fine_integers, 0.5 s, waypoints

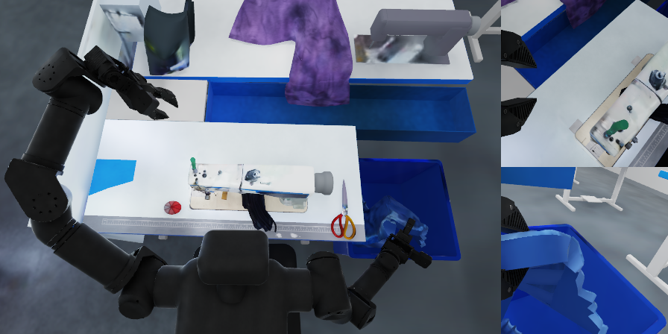R 226 -773 -118, 56 -62 -55, -57 19 -80, 38. L 516 215 437, 17 -33 -93, -61 70 -36, 39. Camera 68 -50 1209, 31 1 -95, 0 -100 -1
22615,-77275,-11806,-12833,22621,-13703,3808,51647,21507,43726,-10429,28531,-5795,3914

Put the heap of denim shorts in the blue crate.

21775,-75962,-15133,-13058,22664,-13521,0,51673,21504,43703,-10440,28525,-5790,3993
